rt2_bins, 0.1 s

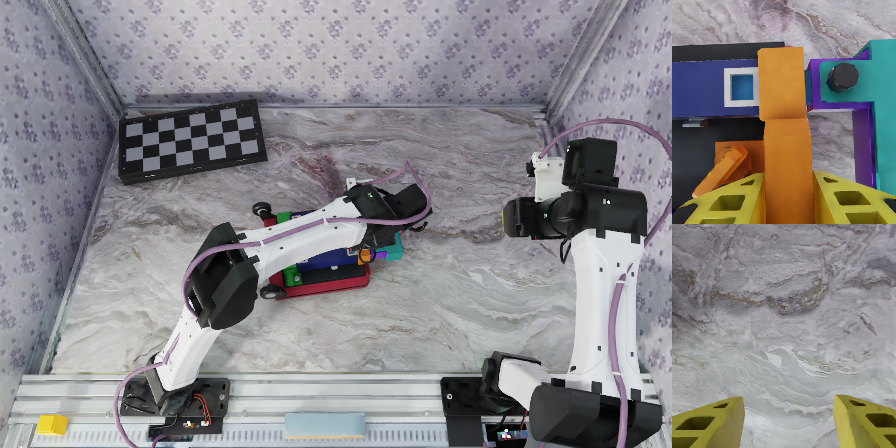R 243 -334 257, 47 1 -88, 2 -100 0, 45. L 301 -52 117, 49 9 -87, 16 -99 -2, 20. Camera -170 -2 953, 50 0 -86, 0 -100 0

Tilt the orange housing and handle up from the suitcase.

0 128 128 128 128 128 128 132 128 129 139 121 126 128 234
